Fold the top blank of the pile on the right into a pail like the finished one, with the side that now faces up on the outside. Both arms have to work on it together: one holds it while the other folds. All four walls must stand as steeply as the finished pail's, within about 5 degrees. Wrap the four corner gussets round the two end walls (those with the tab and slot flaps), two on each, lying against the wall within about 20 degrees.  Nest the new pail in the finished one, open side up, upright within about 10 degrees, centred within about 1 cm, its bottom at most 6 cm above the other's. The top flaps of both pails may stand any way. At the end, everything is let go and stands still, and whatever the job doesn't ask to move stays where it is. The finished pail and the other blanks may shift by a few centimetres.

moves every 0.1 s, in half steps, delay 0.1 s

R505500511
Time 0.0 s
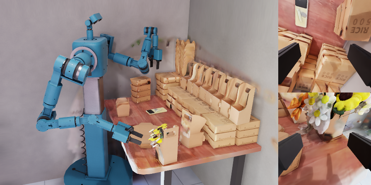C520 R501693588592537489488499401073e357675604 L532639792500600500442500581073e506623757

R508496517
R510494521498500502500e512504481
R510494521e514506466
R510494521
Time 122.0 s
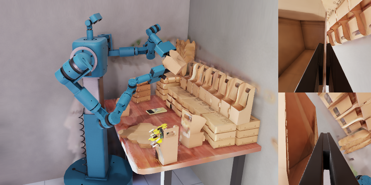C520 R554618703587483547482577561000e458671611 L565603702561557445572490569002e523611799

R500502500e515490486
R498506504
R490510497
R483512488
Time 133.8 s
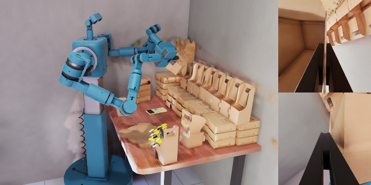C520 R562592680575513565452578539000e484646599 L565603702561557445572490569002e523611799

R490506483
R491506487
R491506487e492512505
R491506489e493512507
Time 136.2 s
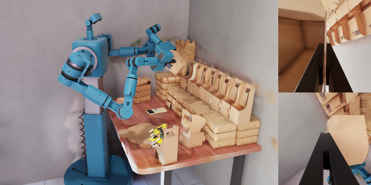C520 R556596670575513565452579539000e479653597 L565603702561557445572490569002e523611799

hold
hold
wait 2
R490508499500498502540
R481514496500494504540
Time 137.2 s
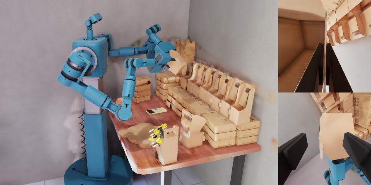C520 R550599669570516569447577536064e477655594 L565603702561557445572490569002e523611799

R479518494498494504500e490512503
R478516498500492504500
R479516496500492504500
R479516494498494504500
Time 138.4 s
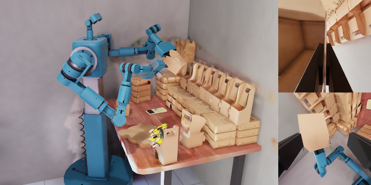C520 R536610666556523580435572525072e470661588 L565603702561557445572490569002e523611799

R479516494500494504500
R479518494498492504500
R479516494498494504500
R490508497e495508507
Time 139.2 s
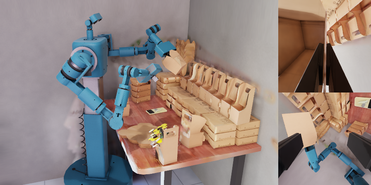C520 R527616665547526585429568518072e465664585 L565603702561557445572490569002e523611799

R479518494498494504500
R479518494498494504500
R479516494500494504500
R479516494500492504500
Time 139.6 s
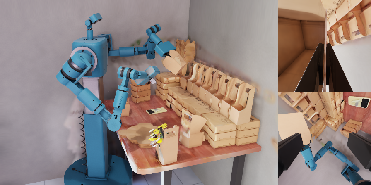C520 R523620664541528587426566514072e463665583 L565603702561557445572490569002e523611799

R479518494498492504500
R479518494498494504500
R479516494500494504500e486510502
R479516494500494504500e488510501
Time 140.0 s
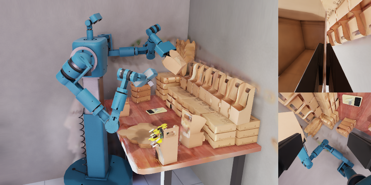C520 R518624662536529589423564510072e460667581 L565603702561557445572490569002e523611799

R479516496500494504500
R477518496498492504500
R479516494498494504500
R479516494500494504500
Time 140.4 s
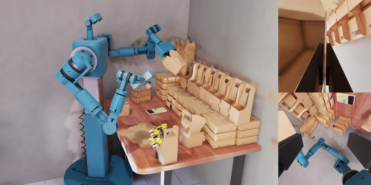C520 R513627662530531590421561505072e457669580 L565603702561557445572490569002e523611799

R477518494500492504500
R479516494498494504500
R479516494499494506500
R477516494501492506500
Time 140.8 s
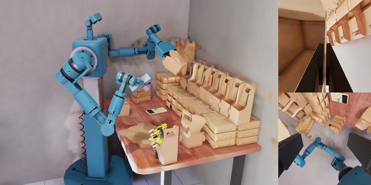C520 R508630660524532592419559501072e454670578 L565603702561557445572490569002e523611799

R479516494500494504500
R479518496498494504500
R479518496498492504500
R479516494500494504500
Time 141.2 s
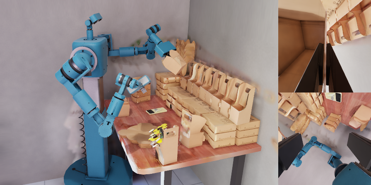C520 R503634660518533593417556496072e451671577 L565603702561557445572490569002e523611799

R479516494500494504500
R479518494498492504500
R479516494498494504500
R481514496500494504500
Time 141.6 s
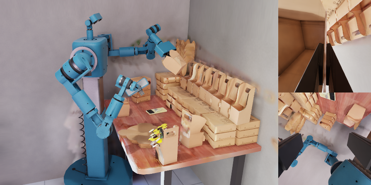C520 R499638658512534593416554491072e449672575 L565603702561557445572490569002e523611799

R488510497
R490508497500498502500
R485510496500496502500
R487510495500496502500
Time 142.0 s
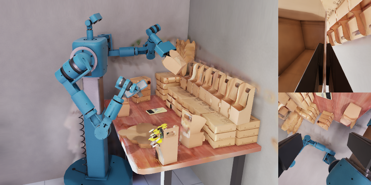C520 R495640658508534594415552488072e446673574 L565603702561557445572490569002e523611799

R490510497498496502500
R490508499498496502500
R490508499500496502500
R492508497
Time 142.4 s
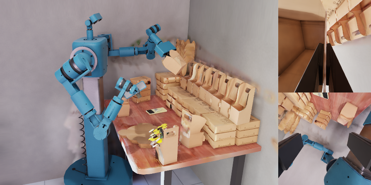C520 R493642657504534594415551486072e445673574 L565603702561557445572490569002e523611799

R494506497500498502500
R492506499
R494504499500498502500
R494504499
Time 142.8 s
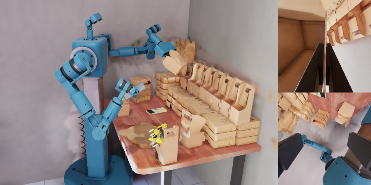C520 R491643657502534594415550484072e444674574 L565603702561557445572490569002e523611799

R496504498
R496504498498498502500
R496504498
R496502498
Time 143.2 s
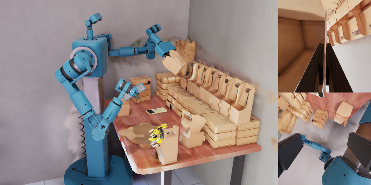C520 R490644656501534594414549483072e443674573 L565603702561557445572490569002e523611799

R496502498
R498504498
R496504498500498500500
R496502500
R498502500
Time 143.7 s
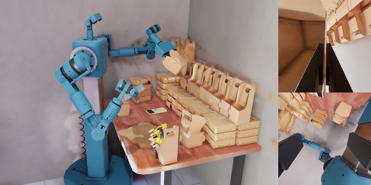C520 R489645656500535594414548482072e443674573 L565603702561557445572490569002e523611799

R496504498500498502500
R496504498
R498502498
R498502498
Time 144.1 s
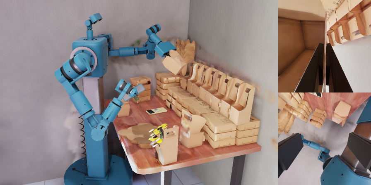C520 R488645656499535594414548481072e442674573 L565603702561557445572490569002e523611799

hold
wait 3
L491508495502502502499e500500496
L462530482512514503499e499502488
L424558466526532501499e500504478
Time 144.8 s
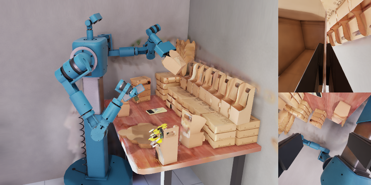C520 R488646656499535594414548481072e442674573 L563604702559558445573489567002e523611798

L391582458538546500499e496508468
L361600461546560501499e495510458
L338610472551572502499e493512454
L324614491553580502499e493514451
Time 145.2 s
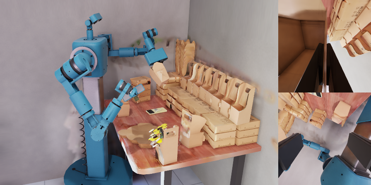C520 R488646656499535594414548481072e442674573 L537624694537576447593474527002e522613791

L317610516554588500499e490514449
L323600540552592500499e488514447
L336586560549592505499e486514447
L354570577547592505499e485514451
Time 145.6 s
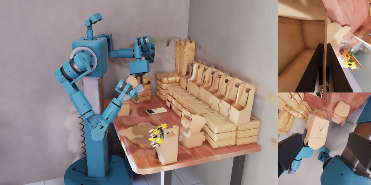C520 R488646656499535594414548481072e442674573 L498647700505595469585479451002e520615780

L378554582541586506499e485512453
L402538579535574508499e486510461
L429524570529562509499e489508469
L454514553519546508499e491506477
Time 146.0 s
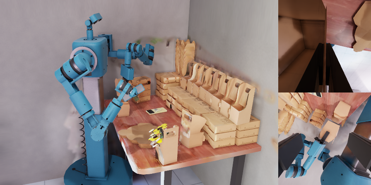C520 R488646656499535594414548481072e442674573 L473658718490599501539505408002e517618771

L473508531511526505499e495504489
L491502509504508502499e497500492
hold
hold
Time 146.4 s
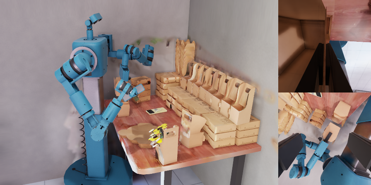C520 R488646656499535594414548481072e442674573 L468659723488599510523513403002e516619768

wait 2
L502516498500502500499e500504504
L504542496500504500499e501514512
L504546496500504500499e499516512
L502522500e501508506
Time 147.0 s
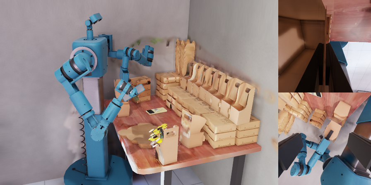C520 R488646656499535594414548481072e442674573 L468664723488599511520513403002e516620769

hold
hold
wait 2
L500512500e498506502
L500536500e497516508
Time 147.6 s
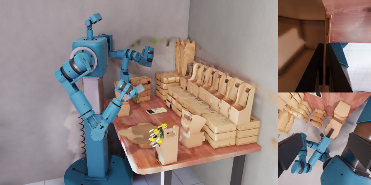C520 R488646656499535594414548481072e442674573 L468667723488599511520513403002e516621770

L500540500e497518510
L500518502e498510504
hold
hold
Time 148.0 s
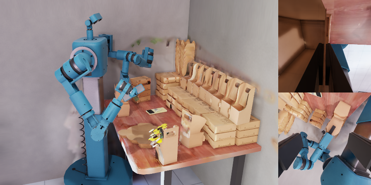C520 R488646656499535594414548481072e442674573 L468672723488599511520513403002e516624772

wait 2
L500512500e498506502
L500534500e497518506
L500536502e495520509
L500516502e498508502
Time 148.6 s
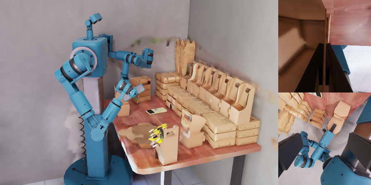C520 R488646656499535594414548481072e442674573 L468676722488599511520513403002e515626773

hold
hold
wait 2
L500510500e498506500
L500528500e494518505
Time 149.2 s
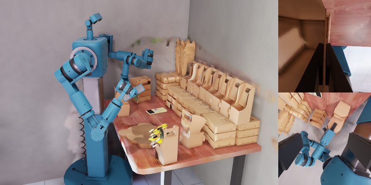C520 R488646656499535594414548481072e442674573 L468678723488599511520513403002e515627774

L500530500e495520507
L500514502e496510502
hold
hold
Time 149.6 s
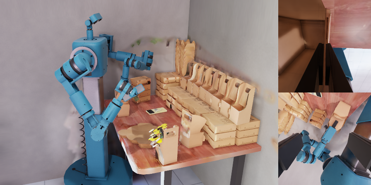C520 R488646656499535594414548481072e442674573 L468682723488599511519513403002e514630775

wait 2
L500508500e498504500
L502522500e494514505
L502522500e494518505
L500512500e496510500
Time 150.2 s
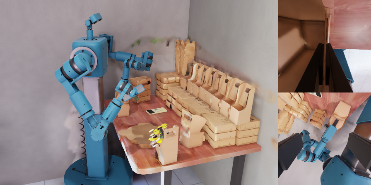C520 R488646656499535594414548481072e442674573 L469685723488599511519513403002e514632776

hold
hold
hold
hold
L500500500500500500517
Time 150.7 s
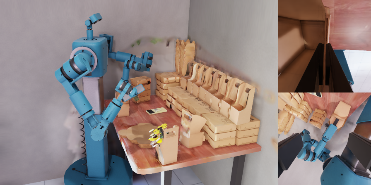C520 R488646656499535594414548481072e442674573 L469686723488599511519513403002e513633776

L500500500500500500517
L500500500500500500509
hold
hold
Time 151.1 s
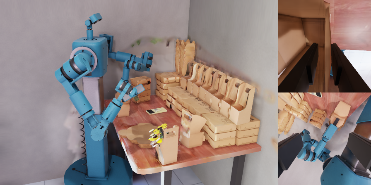C520 R488646656499535594414548481072e442674573 L469686723488599511519513403018e513632776

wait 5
L507464491e504482485
L520388478500498500500e512442458
L521334474e514414442
L512366483498502500500e507428453
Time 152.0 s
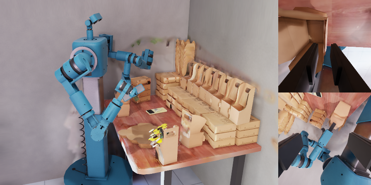C520 R488646656499535594414548481072e442674573 L471670720488599511520513403018e515626772

L503444492e502468480
L502490498
hold
hold
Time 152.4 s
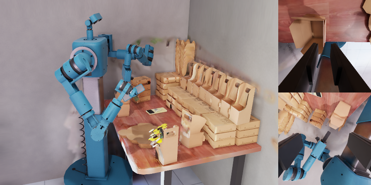C520 R488646656499535594414548481072e442674573 L473658719488599510519512403018e516618767

hold
hold
hold
hold
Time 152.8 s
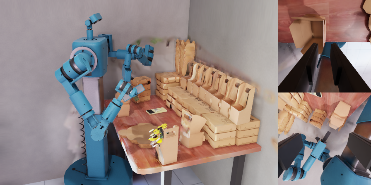C520 R488646656499535594414548481072e442674573 L473658719488599510519512403018e516618767

hold
hold
hold
hold
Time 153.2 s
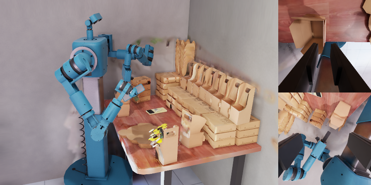C520 R488646656499535594414548481072e442674573 L473658719488599510519512403018e516618767

hold
hold
hold
hold
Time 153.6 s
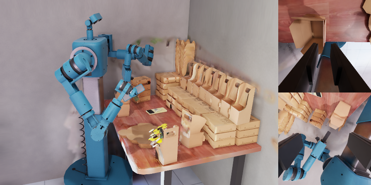C520 R488646656499535594414548481072e442674573 L473658719488599510519512403018e516618767

done
